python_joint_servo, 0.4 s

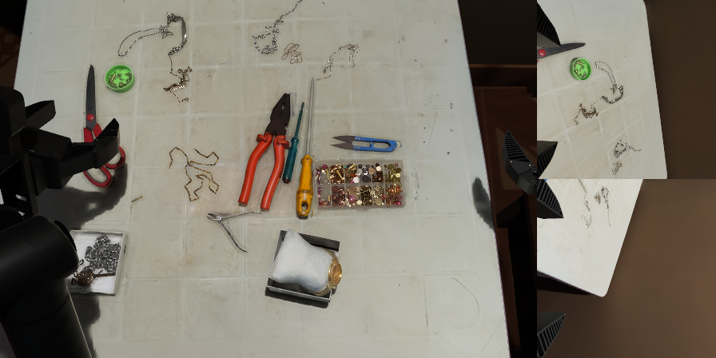R joints 20 -21 -19 -131 -13 30 32, 464 -286 175, 88 40 -26, 44 -89 12, 94. L joints -3 9 15 -134 -34 70 -64, 478 326 147, 78 -25 -58, -29 -96 1, 94. Camera 155 12 877, 29 7 -95, 2 -100 -6
right.servo_j([0.356, -0.368, -0.327, -2.283, -0.232, 0.517, 0.557])
right.gripper.move(0.094)
left.servo_j([-0.045, 0.151, 0.270, -2.333, -0.585, 1.230, -1.117])
left.gripper.move(0.094)

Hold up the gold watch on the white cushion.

right.servo_j([0.513, -0.751, -0.161, -2.375, -0.345, 0.388, 0.542])
